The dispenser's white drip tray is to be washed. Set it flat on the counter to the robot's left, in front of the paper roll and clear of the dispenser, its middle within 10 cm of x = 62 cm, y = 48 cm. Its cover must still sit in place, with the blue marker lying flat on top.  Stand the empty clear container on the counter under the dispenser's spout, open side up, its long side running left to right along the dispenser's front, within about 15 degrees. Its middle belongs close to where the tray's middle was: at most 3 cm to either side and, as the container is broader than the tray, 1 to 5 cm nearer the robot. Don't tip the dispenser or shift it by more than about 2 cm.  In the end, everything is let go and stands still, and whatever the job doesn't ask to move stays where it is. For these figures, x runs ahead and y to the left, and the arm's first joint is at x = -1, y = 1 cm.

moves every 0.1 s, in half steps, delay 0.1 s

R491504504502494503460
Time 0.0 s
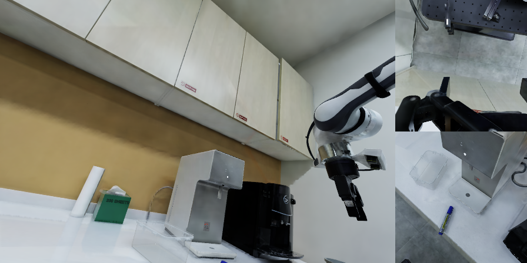C479 R612495374511598484422498437088e626407268

R482506509505490506460
R454516522511474514460
R428526531518460521461
R401538541523444525470
R386544545528436524480
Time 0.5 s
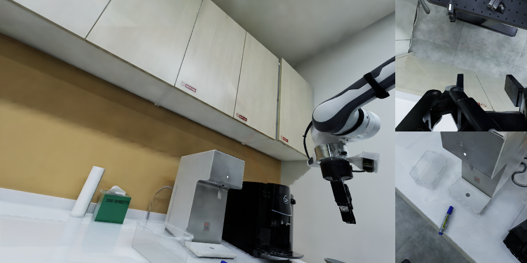C479 R606497378508599491431499427052e627407269

R379546545534430522489
R379546545536430518500
R381548544538430517500
R385550546539430516500
R390554549541430512500
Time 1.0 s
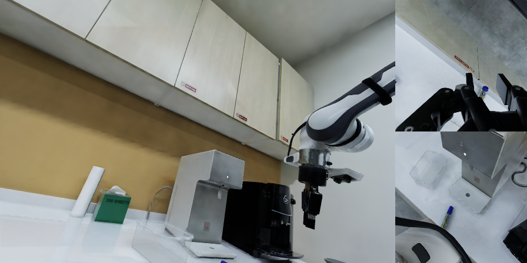C479 R583505388495599514467512406036e630407273

R391556551544430509500
R392560553548432507500
R392562553551432505500
R393566554554436499500
R395568556558438494500
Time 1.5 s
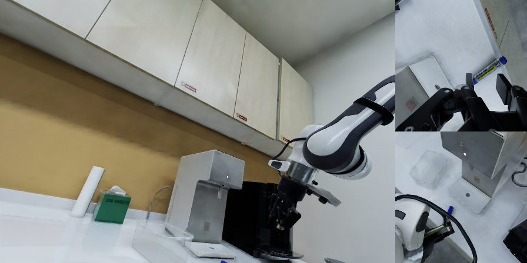C479 R561515398477590538506540409036e626405285

R402566553556446491500
R410566550552452489500
R434556542542464489500
R455546536531476492500
R478526531520486493500
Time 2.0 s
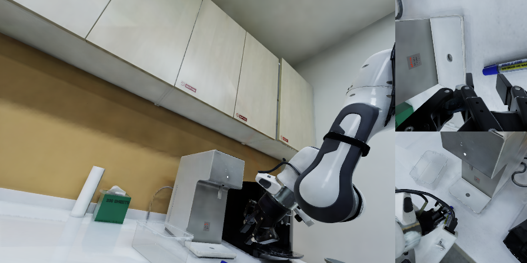C479 R544525404465575556533566432036e605404304

R490506527512494496500
R499494523508498497500
R503490518
R504490515
R504492512
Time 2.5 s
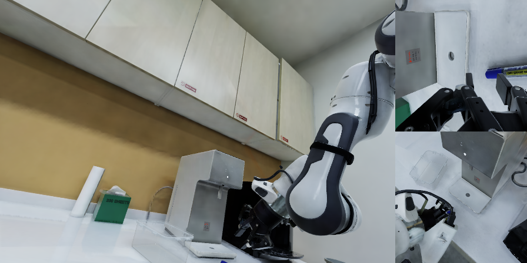C479 R541528406464573558538569438036e599406310

R503494510
R502496506
hold
hold
hold
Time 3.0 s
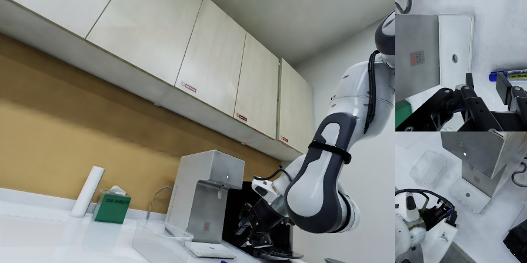C479 R542527408464572559538569439036e599406311

hold
R501510514
R501518532
R502532556
R502544576
R498544568
R491554572
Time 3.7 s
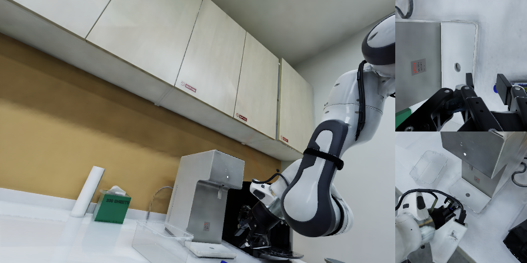C479 R543529415465572560538569439036e597408316

R481560569
R480548550498500504500
R477550542
R476550535
R479538526
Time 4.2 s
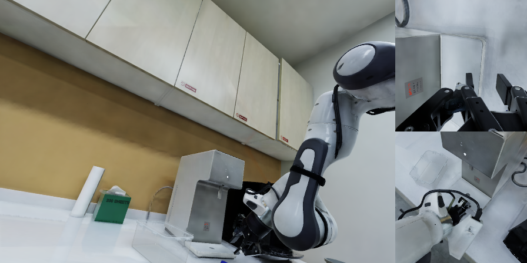C479 R542537425465572560538569439036e592414328

R481538522
R482536519
R484528512
R481522514
R479516516
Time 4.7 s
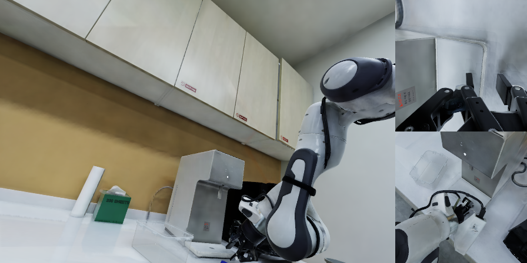C479 R540543429465572560538569439036e588419334

R481512514
R480508513
R481508512
R481508512
R483508508
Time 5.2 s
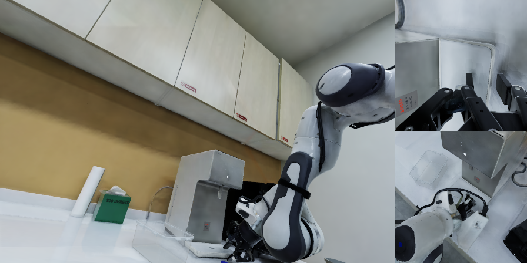C479 R538544432465571561538570440036e587421337

R485508506
R484508509
R485506506
R485506506
R485506506
R485506506
R485506506
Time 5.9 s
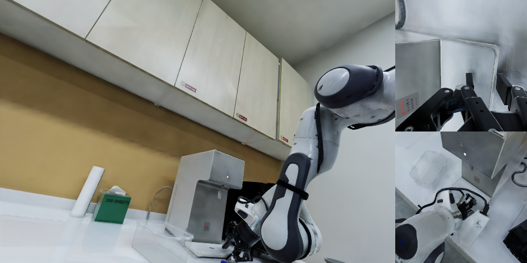C479 R537545433465571561537570440036e587422337

R485506506
R485506506
R485506506
R488506504496498501464
R491508502496498501464
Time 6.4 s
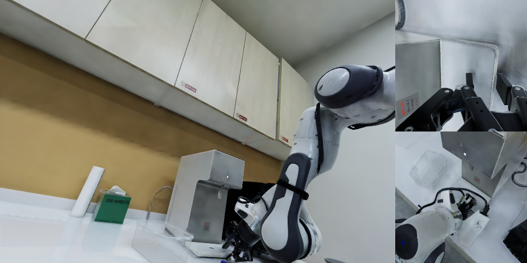C479 R537545433465571561537570439034e587422337

R496508501498498501467
R497506502498498501474
R497506502498498501474
R497506502498498501474
R497504502
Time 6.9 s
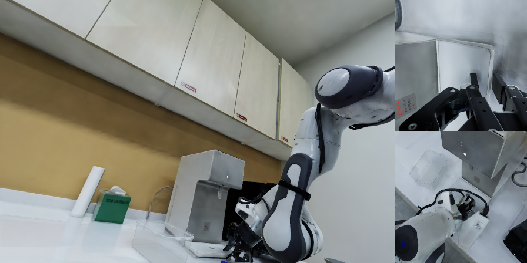C479 R538545432464572560537570438026e587422337

R498502501
R500496497
R502492493
R506482488
R508474484
R513462478
R516452471
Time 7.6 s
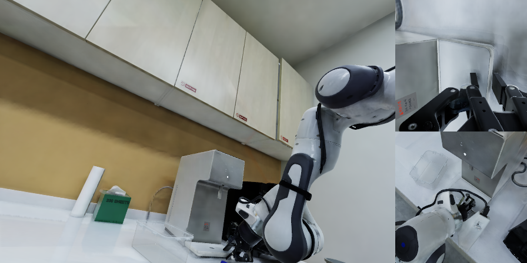C479 R538545432464572560537570438025e588421337

R519432466
R521416462
R525392457500500500477
R527374455504500502478
R525358454506500505481
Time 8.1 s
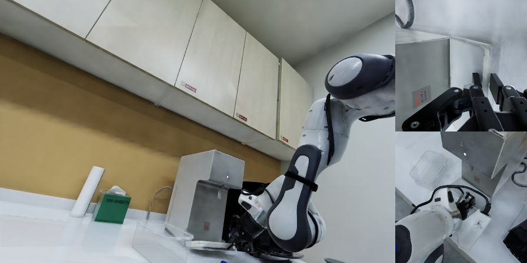C479 R539536431463571560537571440019e592416331

R523350451510500507482
R523368453509502508482
R523386453508502507482
R518428457
R515460464
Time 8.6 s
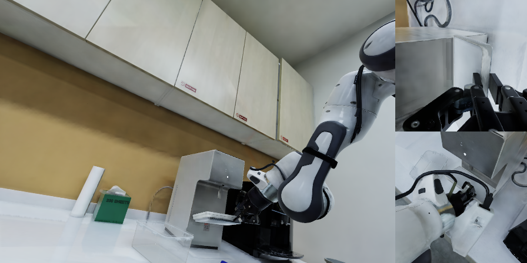C479 R541512429460564566534577446018e600408316

R513484468
R511494472
R509496476
R509494476
R508492481
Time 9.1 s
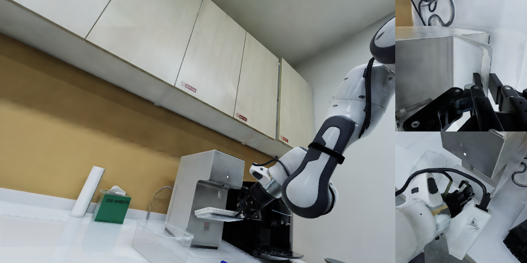C479 R541510427460564566533577446017e602406312

R506492485
R504494492
R502498496
hold
R500502503
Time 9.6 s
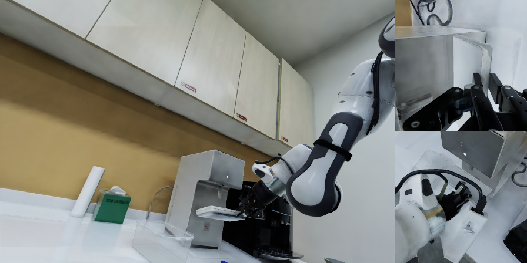C479 R542508424460564565533577445017e604405309

R499502506
R499502506
R499502506
R499502506
R499502506
R499502506
R499502506
R498502504
R496502505
R496502505
R496500505
R496500505
R497498502
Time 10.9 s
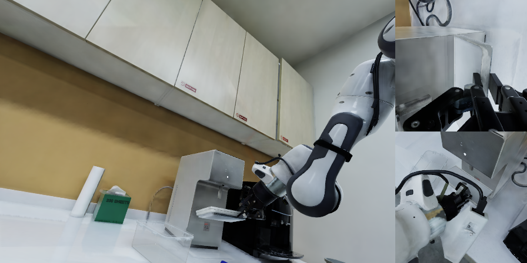C479 R543509424460564565533576445017e604405309

hold
hold
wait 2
R486498491500496500490
R474498482500494500490
R441496461501486502490
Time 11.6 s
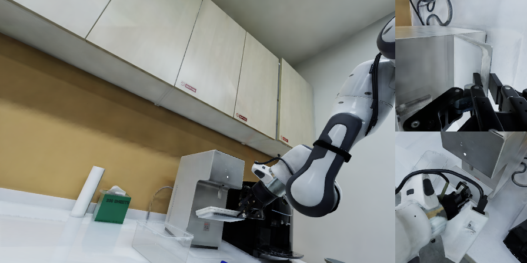C479 R542509424460564565534576445017e603405310

R411494444502480503490
R380490422502472503490
R362490408502468503490
R354488401502466503490
R353486403504464505490
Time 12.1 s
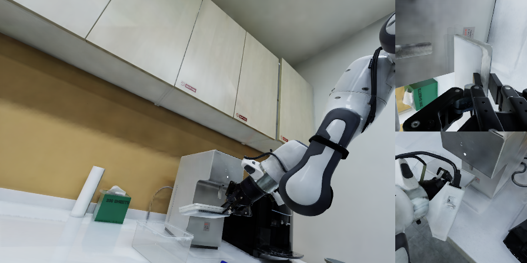C479 R524508413450564559541577452017e601405309

R354488404504466505490
R356490407501468504490
R355498409500470503490
R354502411500472503490
R354506411498474501490
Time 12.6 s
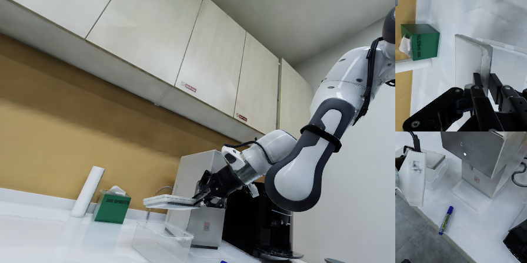C479 R496506394437562547550579463017e596406308

R356510413499476498490
R354512414499476498490
R355512416500476497490
R356518417500478497490
R357524422500480497490
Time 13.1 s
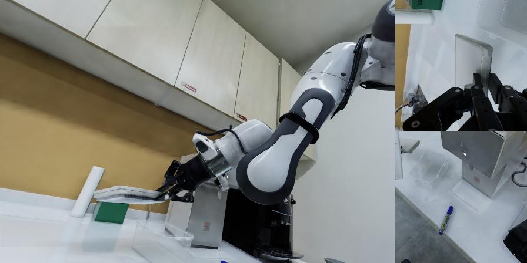C479 R470507376430562535555579471017e587409310

R361542427499482496490
R364558431501486494490
R377580445501490494490
R385596453501494494490
R408608466501498494490
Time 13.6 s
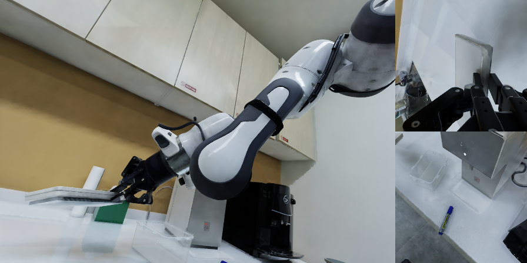C479 R446514360427563527559577476017e572415311

R427614479
R451608494503500498490
R468600504
R483580510
R490564513
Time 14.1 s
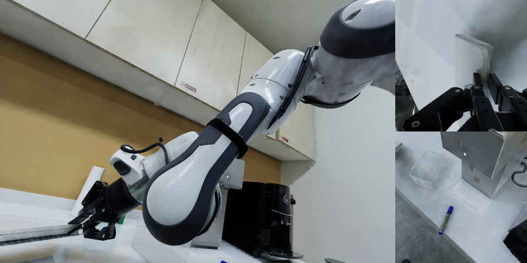C479 R435534355429566524562575476017e557427312

R493550510
R495546506
R501552502
R506560501502502493490
R510562500501502492490
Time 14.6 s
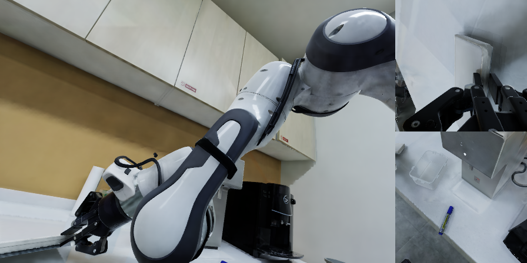C479 R433539356426563525559578478017e552432313

R512562499500502490490
R514560499500502490490
R516558498499502488490
R518558497499502488490
R519558496499502488490
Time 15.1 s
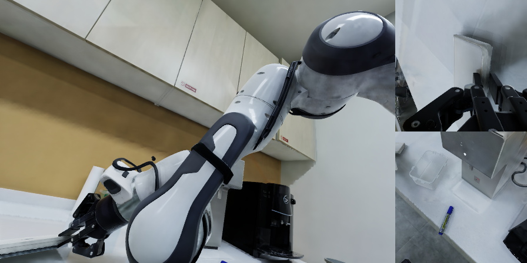C479 R432539356425561526557579478017e550434314

R519558496499502488490
R519558496499502488490
R519556496499502488490
R519556496499502488490
R518554497499502488518
R513552498499502488518
R507548500499502488518
R498528501500502490510
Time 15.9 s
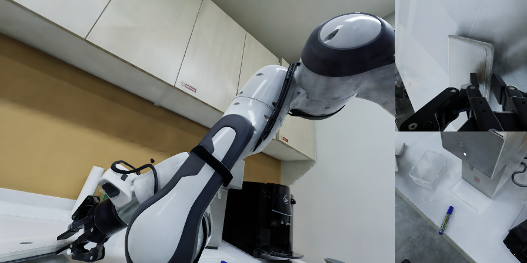C479 R432542356427563525559578478029e550434314

R490512503500502493500
R488504504500502493500
R494508502501502494500
R500510500501502494500
R514514495501502494500
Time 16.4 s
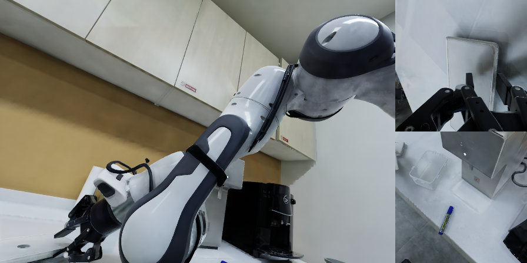C479 R430542357427564525560577478035e549435314

R526514491500502493500
R539506489500502493500
R552496483500502493500
R555462484500502493500
R555430484500502493500
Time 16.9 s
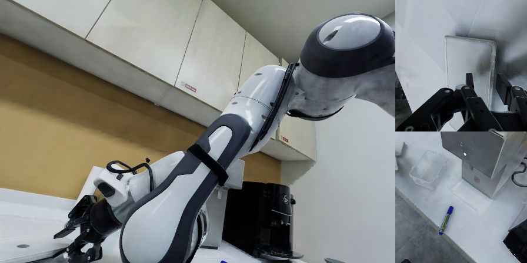C479 R431542356427564525560577478035e551434313

R549394486497498482500
R548378484494494472500
R545384484492492469500
R548398487491492472500
R544442489494496479500
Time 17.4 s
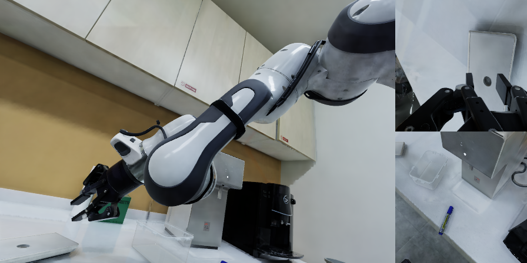C479 R433522355432570522566572478035e562422312

R537484490496496485500
R529514486499496488500
R527528483497496490500
R525526484498496491500
R522522486498496491500
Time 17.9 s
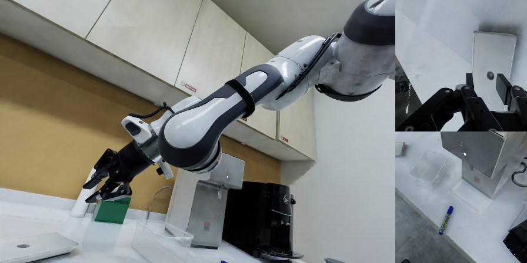C479 R435515355435573521570568477035e569417312

R518516491500498493500
R514506495
R509500498
R507494500
R504494499
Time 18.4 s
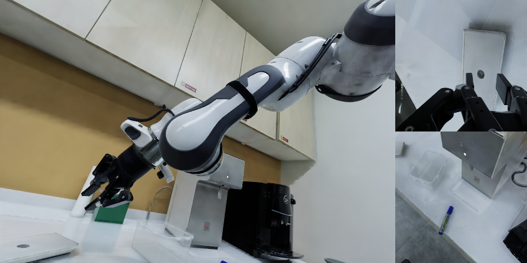C479 R437518354438576519572565477035e570417312

R503494500
hold
hold
hold
hold
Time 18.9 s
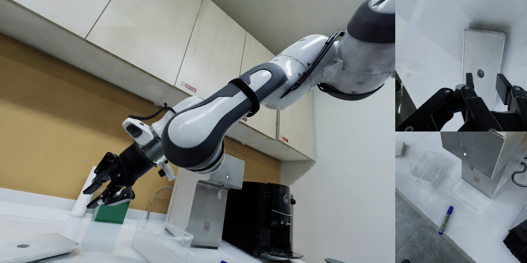C479 R438517354438576520572565477035e570416312

hold
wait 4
R510502503497504500512
R522500509494508499512
R556500525486522495510
R587498540480534493500
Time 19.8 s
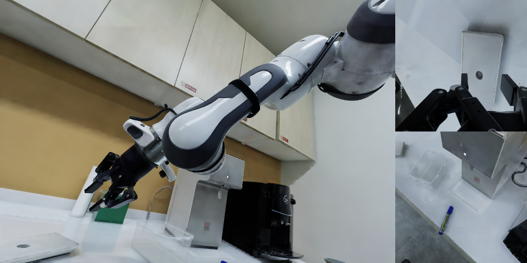C479 R439517355439576520572565476047e571416312

R622492554474546489500
R645488561469556488500
R662488564464564489500
R668488562463568490500
R673490561461572494500
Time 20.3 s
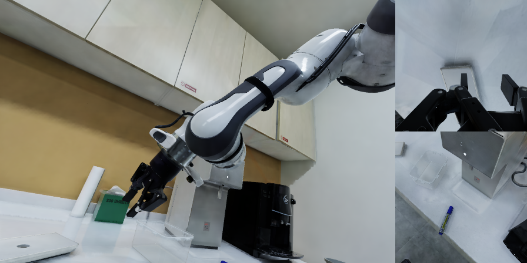C479 R460518367451584523565553445048e581411309

R673492561460576497500
R670494561463580500500
R670494561463582500500
R667494560464584502500
R665494562465584503500
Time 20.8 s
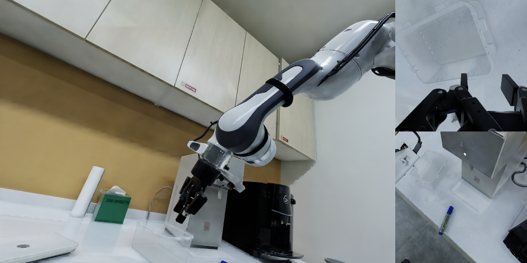C479 R492518381466591523530533411048e594405303

R661496562466586505500
R659498564468586507500
R657502563469586508500
R652504564467586509500
R636506559470578510500
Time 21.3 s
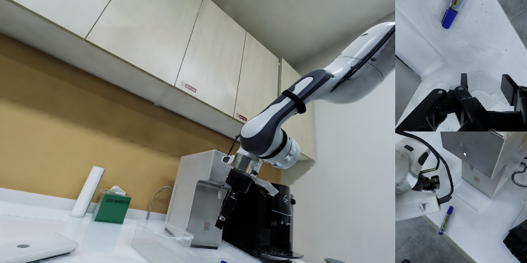C479 R524519394476595519478513403048e602404299

R619504553471572511500
R584502540477554509500
R556498528483540510500
R522494519490524507500
R501490512495514506500
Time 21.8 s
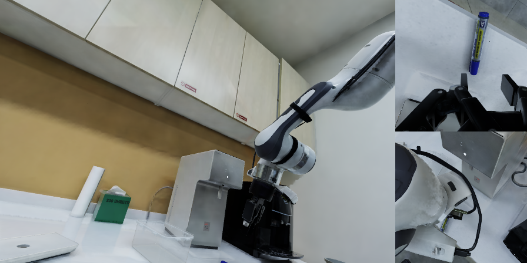C479 R546521402478597512444498417048e606403300

R492490509498508504500
R490490510498506504500
R490488510
R490488510
R492490509
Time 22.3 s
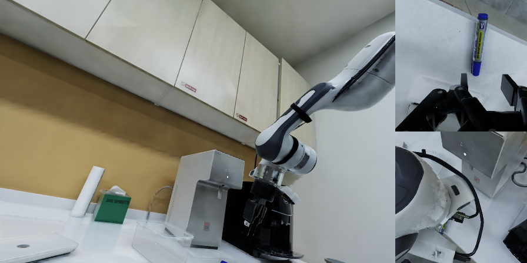C479 R546521402477597512441496419048e606403300

R495494506
R498500504
R500502503
R500504503
R500504503
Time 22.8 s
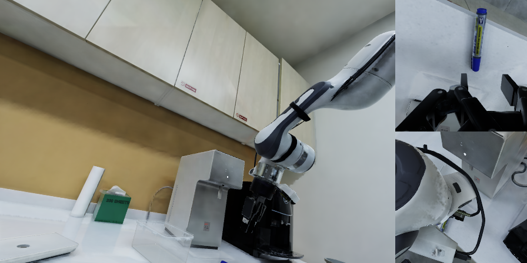C479 R545519403476596512440495420048e606403300

R500504503
R500504503
R500504503
hold
hold
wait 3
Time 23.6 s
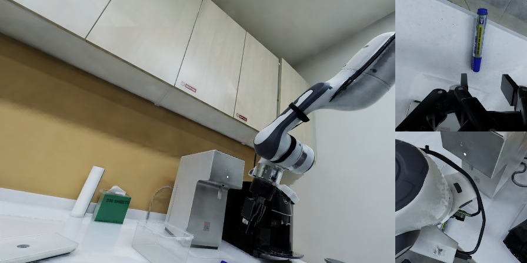C479 R545520403476596511440494420048e605404301

hold
R498524497
R495546494498500501500
R490586490
R486616488498500501500
R489622488
R493614490
R496590495
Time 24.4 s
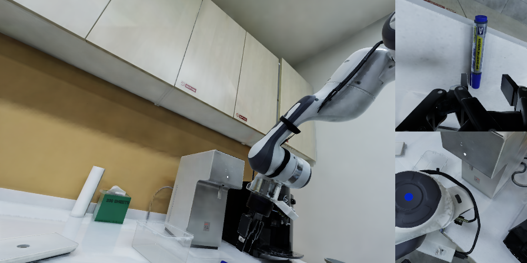C479 R543535402475596508438491422048e600406309

R499568498
R500546500506498501500
R500530500506496501500
R500516500506496501500
R500506500507496500500
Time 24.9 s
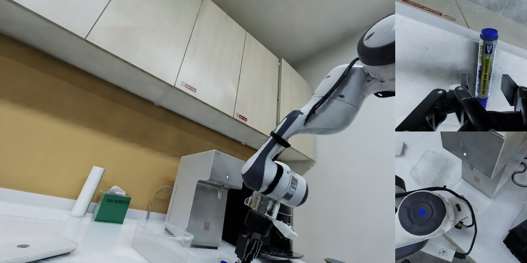C479 R543547401475596508438490422048e594409316

R501502502506496498500
R501500502506498498500
R501500502504498499500
R501500502504498499500
hold
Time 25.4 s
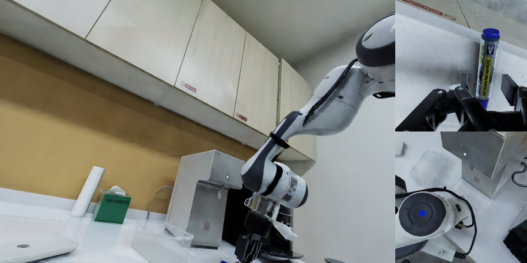C479 R543547402475596508438491422048e594409317

hold
R502502496
R505502496
R505500496
R506500498500500500460
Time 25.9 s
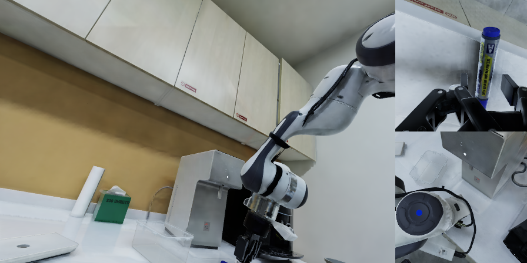C479 R543548402475596509439492421048e594409317

R503498498500500500460
R502498499500500500460
R499498498500500500465
R499498498500500500474
R499498498500500500481
